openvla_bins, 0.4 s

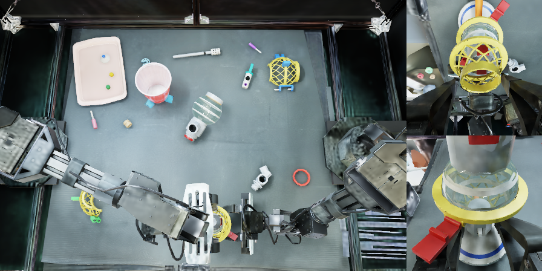R 24 231 868, -97 4 25, 3 -96 27, 32. L 24 195 727, 27 27 93, -3 -96 28, 51. Camera 934, 1 -27 -96

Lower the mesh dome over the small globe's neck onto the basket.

128 128 128 128 128 128 0 128 129 128 128 128 128 195
